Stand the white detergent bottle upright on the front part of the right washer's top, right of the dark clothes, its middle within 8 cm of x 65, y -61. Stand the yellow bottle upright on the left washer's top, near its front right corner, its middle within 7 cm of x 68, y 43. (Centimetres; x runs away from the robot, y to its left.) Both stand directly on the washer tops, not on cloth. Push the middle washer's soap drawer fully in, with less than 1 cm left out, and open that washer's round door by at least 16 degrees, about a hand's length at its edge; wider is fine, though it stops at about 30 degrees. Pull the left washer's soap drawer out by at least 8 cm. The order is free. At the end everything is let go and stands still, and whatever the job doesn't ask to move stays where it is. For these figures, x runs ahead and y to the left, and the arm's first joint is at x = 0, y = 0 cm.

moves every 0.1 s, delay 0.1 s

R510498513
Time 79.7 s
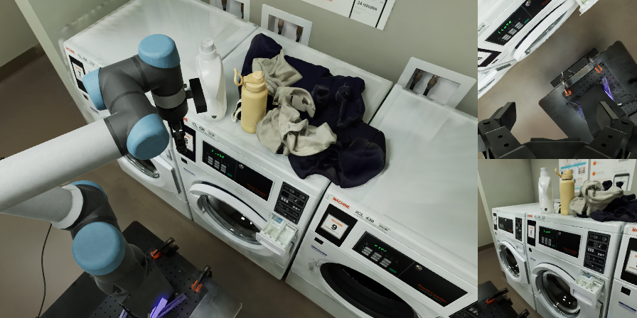C557 R458687384500600501526501403085

R519496525
R532494542500502500500
R536494549
R541494555500503500500
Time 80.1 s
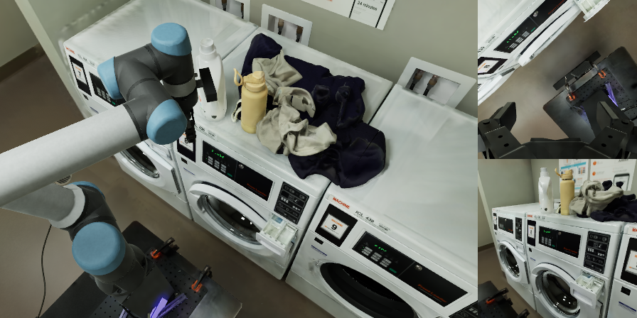C557 R464686392500600501526501403085

R541494555
R541494555499502500500
R540495555
R540497555499502501500
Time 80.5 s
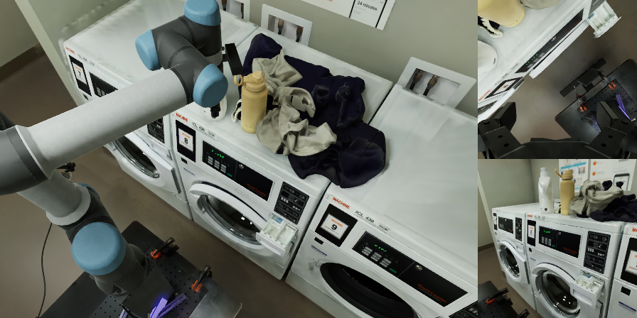C557 R481683414501600501523501403085

R541499554
R541501554499503501500
R540503555
R539505554499503500500
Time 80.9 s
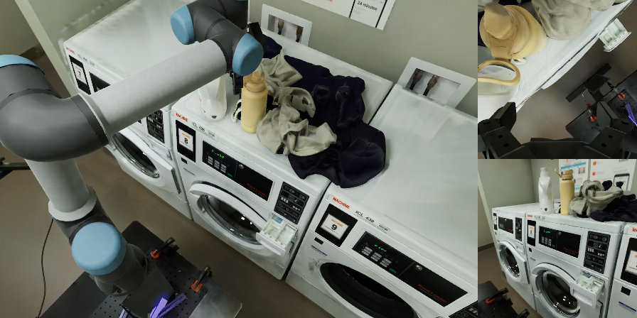C557 R496681434500600500520500402085

R539507553
R531507542
R524507533500501501500
R511505516
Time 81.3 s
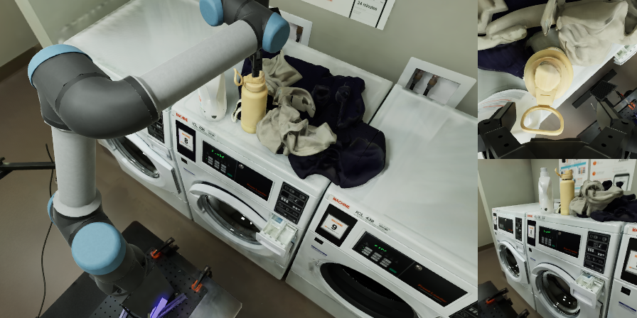C557 R509683452501600500518500402085

R504504507
R499503500
R499503500
R499502500
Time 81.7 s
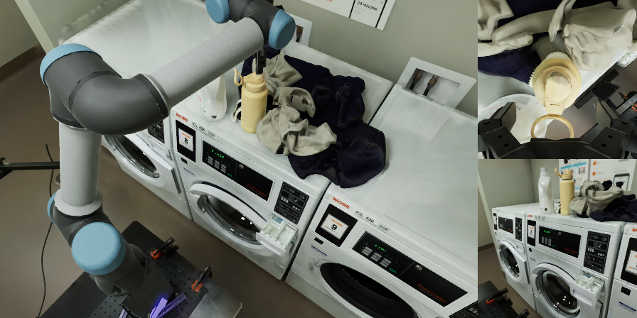C557 R511683455500600501518500402085

hold
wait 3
R500515500
R499530500
R499541500
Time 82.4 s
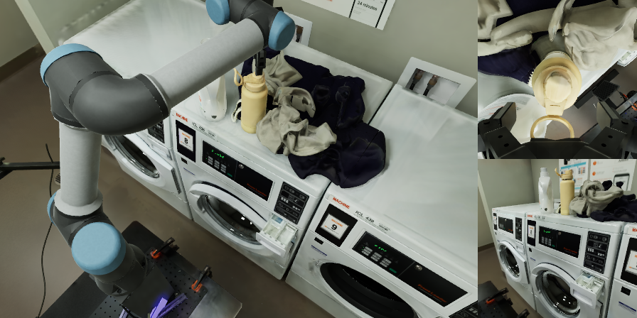C557 R511686455500600500518500402085

R500542500
R500534500
R500527500
R501520500
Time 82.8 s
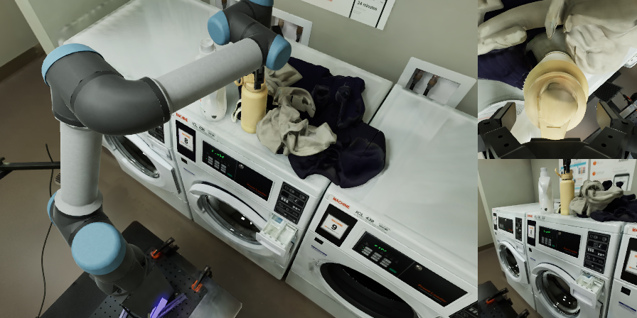C557 R511700455500600500518500402085

R501520500
R501512500499500500465
R501505500499500500465
R501499501500500500466
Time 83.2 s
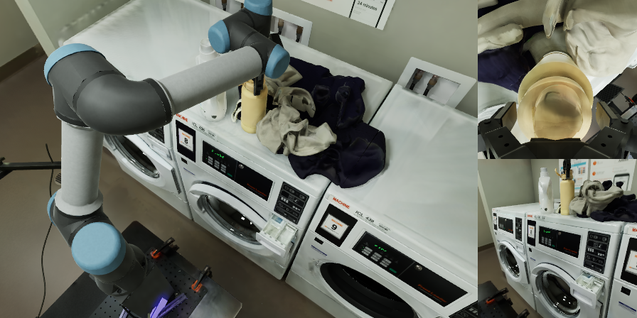C557 R511706455500600500518500402077

R501499500500500500481
R500497500500500500483
R501496500500500500484
R501480501500500500484
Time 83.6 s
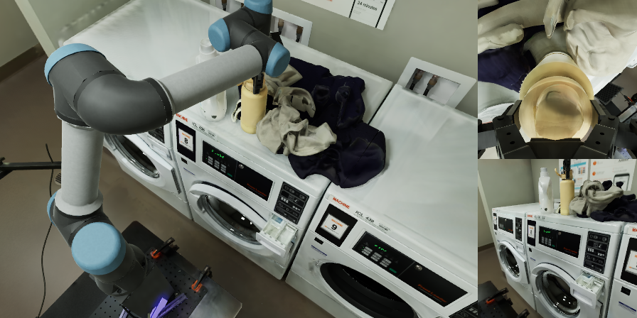C557 R511705455499600499518499402067

R501466501
R502457501
R501458500
R501471500
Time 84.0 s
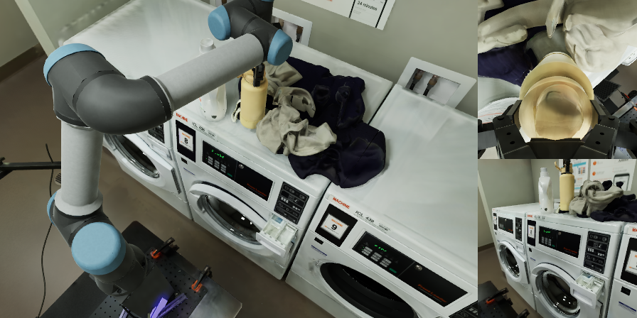C557 R511696455499600498518499402067

R501483500
R501492500
R501492500
R501494500
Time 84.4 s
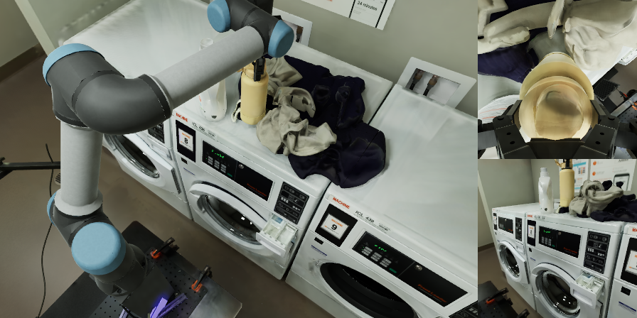C557 R511691455499600499518499402067

R501497500
R501498500
hold
hold
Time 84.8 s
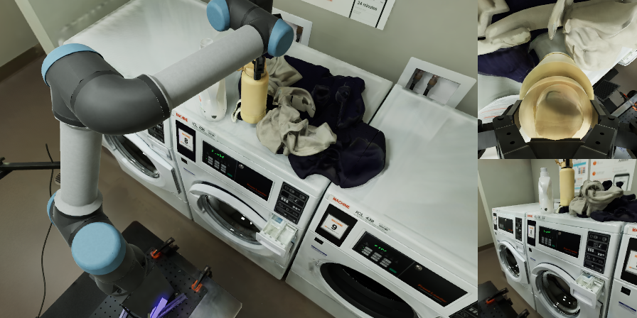C557 R511690455499600499518499402067

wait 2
R486498487500497500490
R471497474500494500490
R451495461500490500490
R443495458500488500490
R431496464500486500490
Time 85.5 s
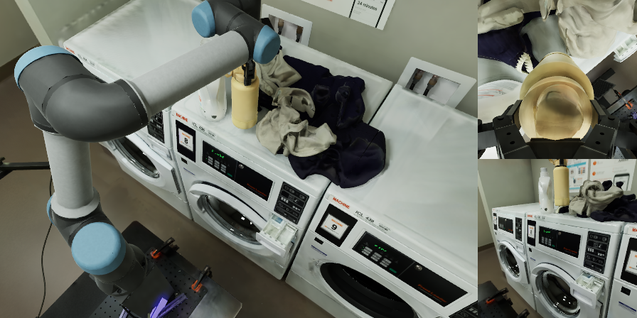C557 R503689448500600499524499403067

R427497472500486500490
R422499490500485500490
R422500501500485500490
R424502519500485500490
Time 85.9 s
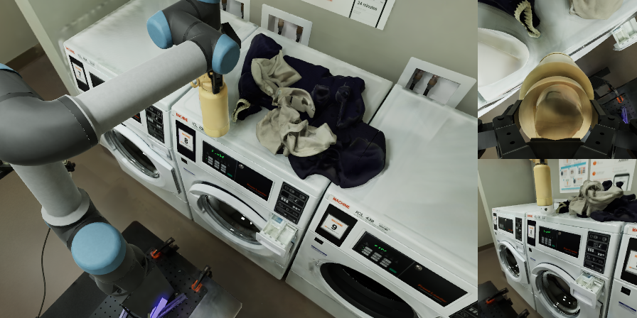C557 R474687437500600500542500409067

R427503528500486500490
R431505539500487500490
R433506543500487500490
R439507550499487501490
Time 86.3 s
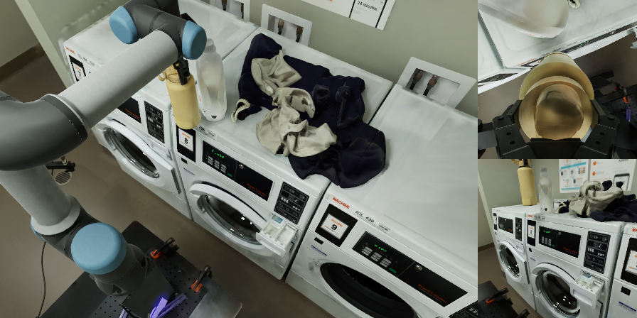C557 R448687447500600500557500418067

R442508554499487501490
R452510562499487501490
R459511567500487500490
R472512573499487500490
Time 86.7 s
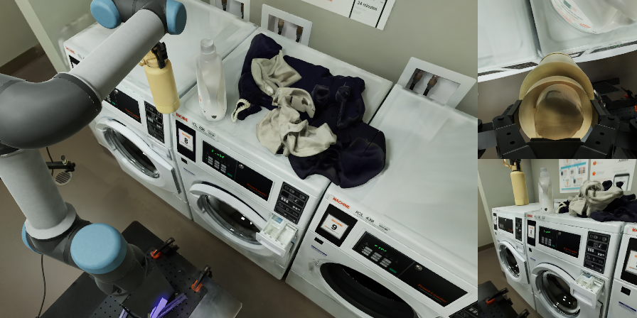C557 R430688464500600500569500427067

R480513575499487500490
R489514577499487500490
R493515578499487501490
R495519572499489501490
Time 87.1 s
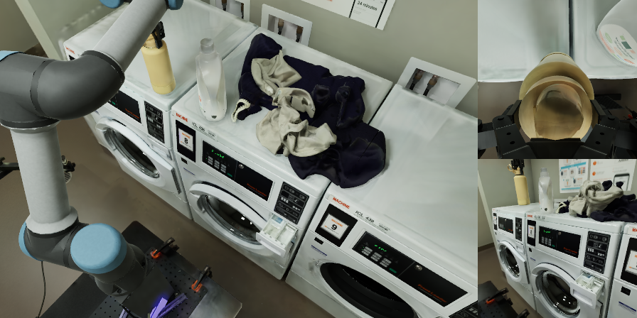C557 R422691495500600501581500441067

R495523566499490500490
R496530539499494500490
R497532517499497500490
R498530500
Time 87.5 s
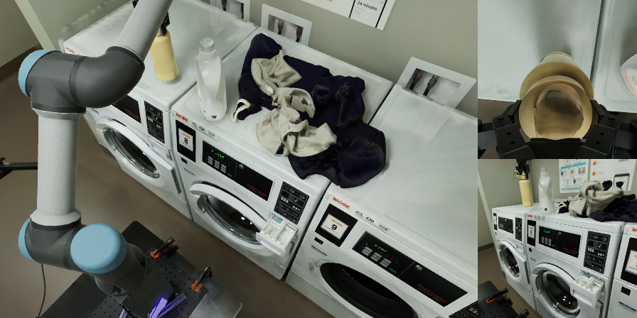C557 R421697515500600501586500450067

R498523500
R498513500
R498509499
R498504500499499500519
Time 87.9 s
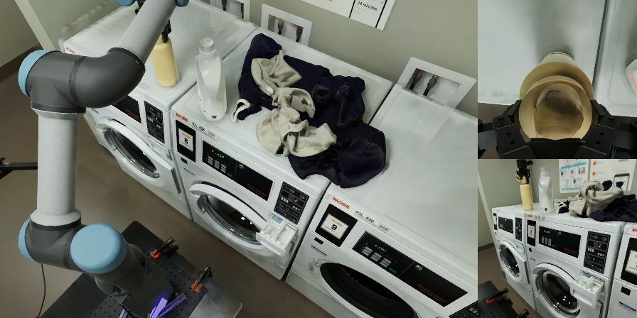C557 R421704515500600501586500450067

R498504500499499500519
R498504500499500500519
R498506499499500501511
R498505500
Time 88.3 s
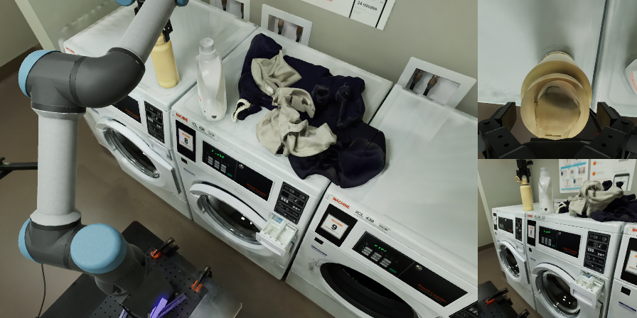C557 R421704515500600500587500450085

R499504500
R500503500
R500502499
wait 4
R500482500
R500463500
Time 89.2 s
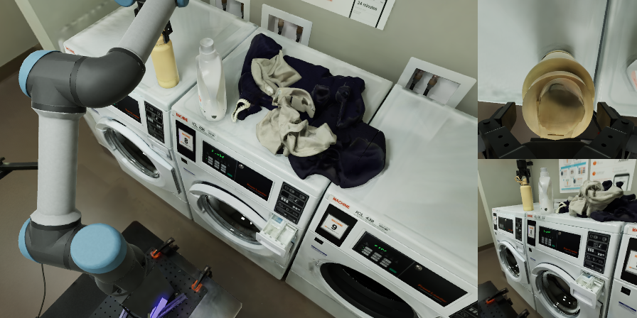C557 R421704515500600500587500450085

R505440496502500499500
R509432492504499498500
R527445474512496495500
R542462460519493492500
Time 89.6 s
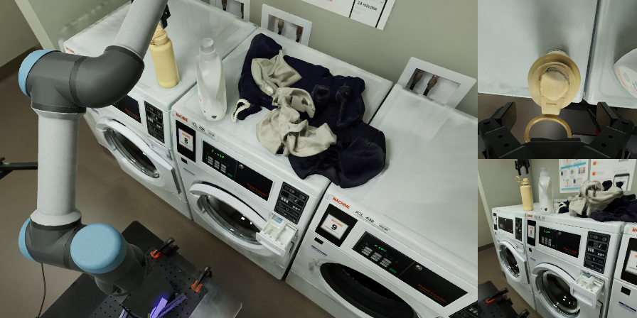C557 R423685513501600503587500451085

R554480445525492490500
R555480447526492489500
R555483445526492489500
R554483446525491489500
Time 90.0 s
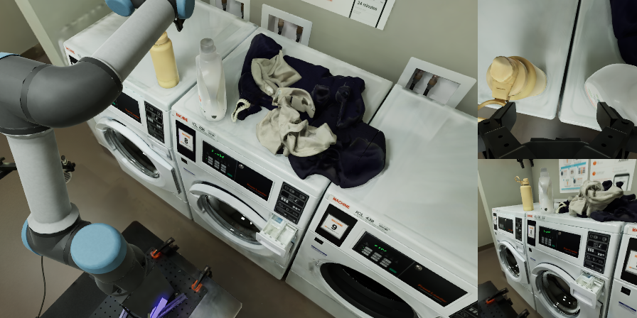C557 R441678495511594531592503460085

R554483446525491489500
R553483447525492490500
R545485456521494491500
R535487464516495493500
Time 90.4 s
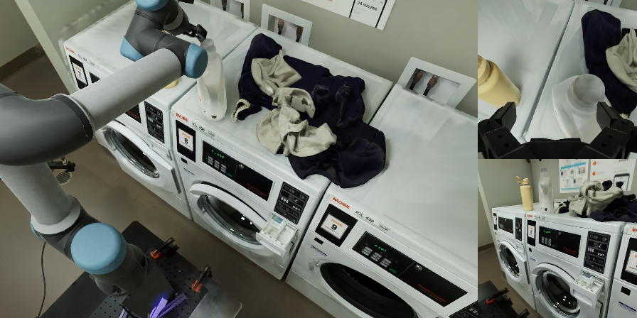C557 R460674476517579559596502471085

R518491482508497496500
R508494491504499498500
R500496500
R500497499
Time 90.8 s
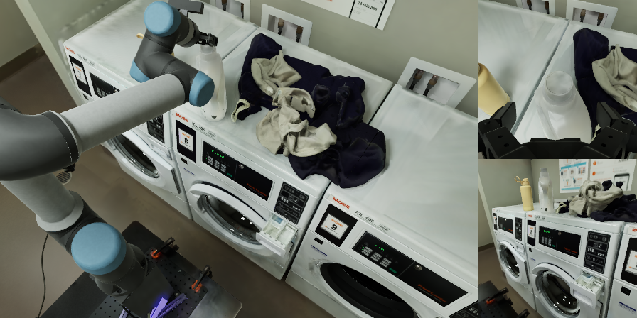C557 R467672470518571568597500474085

R500496499
R500496499
R500497500
R500498500
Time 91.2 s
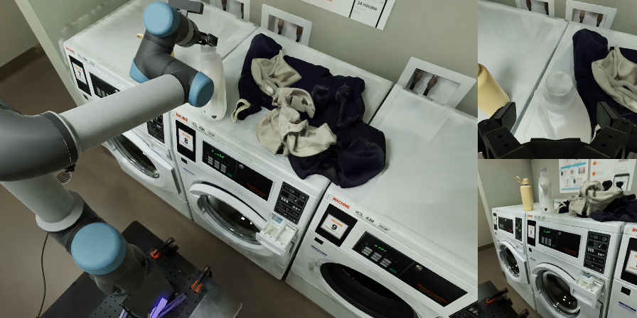C557 R467672470518571568597500474085

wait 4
R503508509500499500494
R506517518500499500494
R509526526500500500487
R509529527500500500492
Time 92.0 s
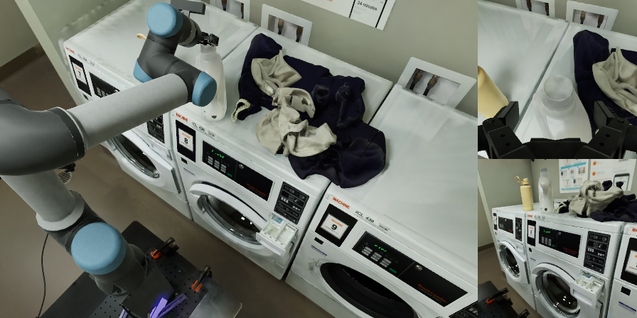C557 R468675473518571568597500475079

R507527524500500500487
R505524520500500500494
R504519516500500500491
R504518515
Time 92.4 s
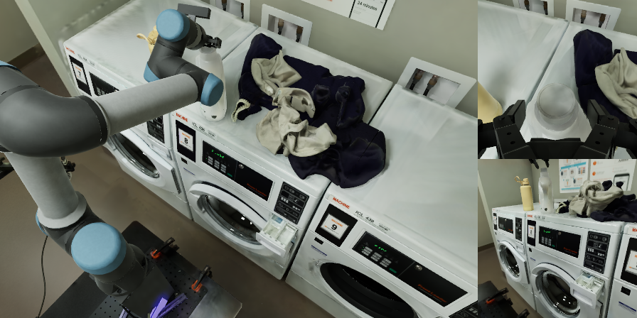C557 R471682481518570569597499475066

R502511510499500501460
R500507505499500501463
R499502501499500501464
R500502501500500500479
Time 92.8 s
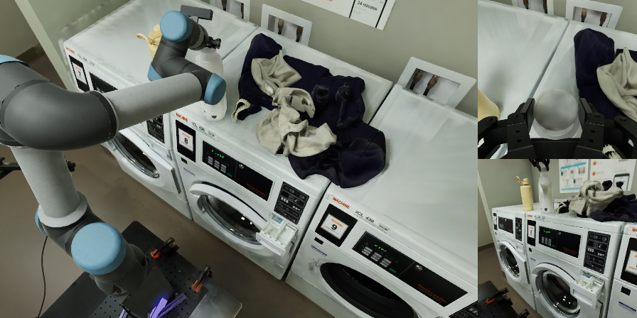C557 R472686484518571568597500474045

R500502500500500500482
R500501500500500500482
R499488500499500500482
R499475500
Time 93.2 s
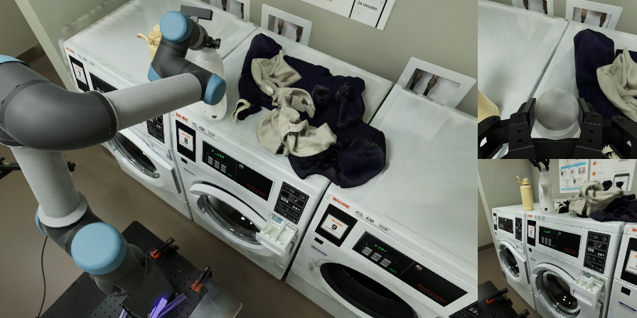C557 R472686484518571568597500474043

R499466501
R500467501
R500479501
R499489500
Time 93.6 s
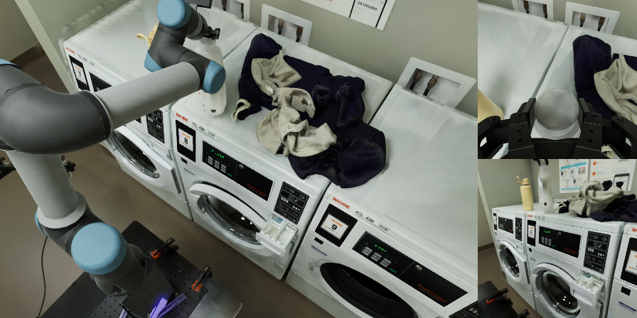C557 R472676484518571568597500474043

R499497500
R499497500
R500497500
R500497500
R500498500
R500498500
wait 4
R502485489501504500490
R504471478501508500490
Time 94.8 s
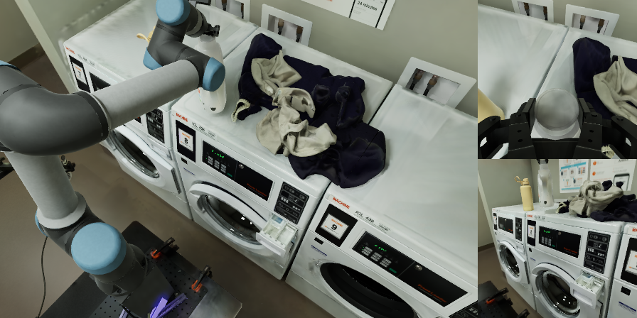C557 R472674484519571568597499474043

R507453463500514500490
R509447456499516501490
R515444450500519501490
R519447449500519500490
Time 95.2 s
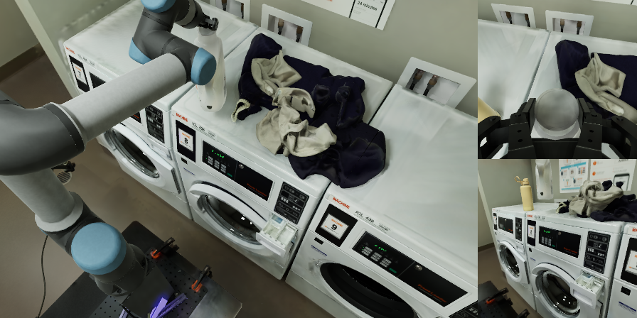C557 R474658471529571564591500459043

R527453447500520500490
R532457446500521500490
R541466445500521500490
R545471445500521500490
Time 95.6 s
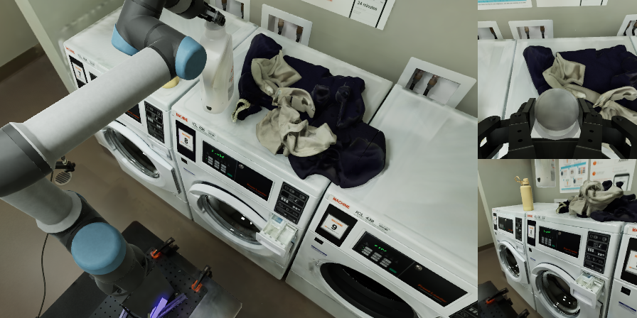C557 R483641452544571555578500437043

R552481445500520500490
R555486447500520500490
R558494449500519500490
R560497451499519501490
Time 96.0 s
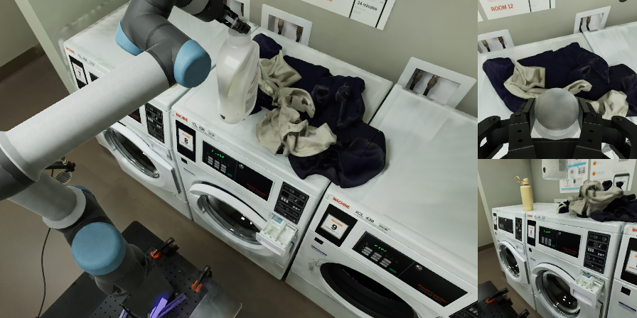C557 R502633433557570543560500420043

R561500451500518501490
R561501452500518501490
R561503452500518500490
R561503453499518500490
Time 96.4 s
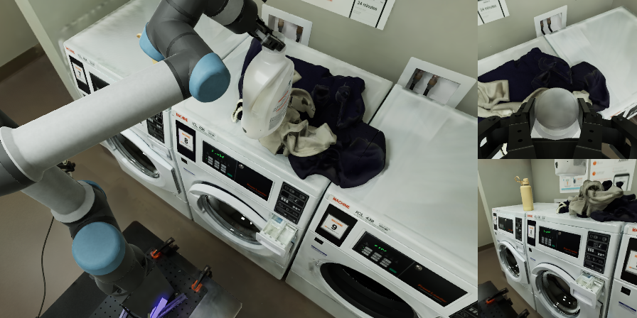C557 R523632416565570529541500409043

R551503461499515500490
R541503469500512501490
R522503484500506501490
R511504493
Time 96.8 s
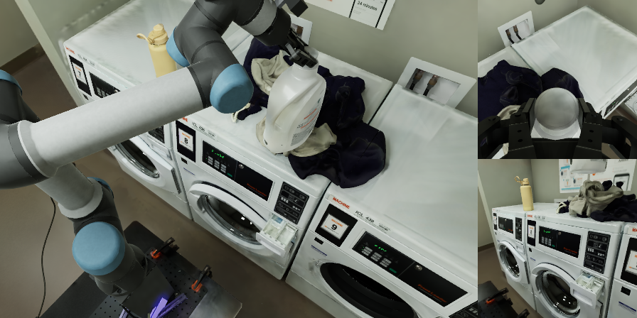C557 R540632402569570517524500403043

R502504500
R502504500
R502504500
R502504500
R501503500
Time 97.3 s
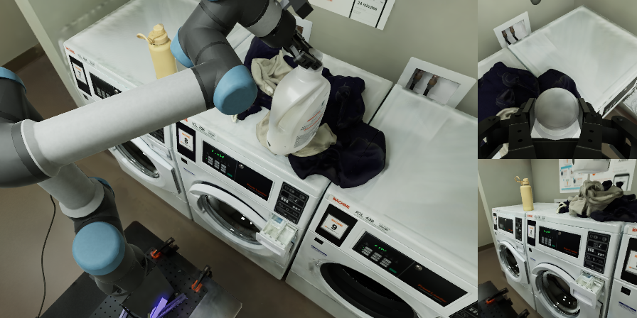C557 R541632402569570517523500403043

R501502500
hold
hold
hold
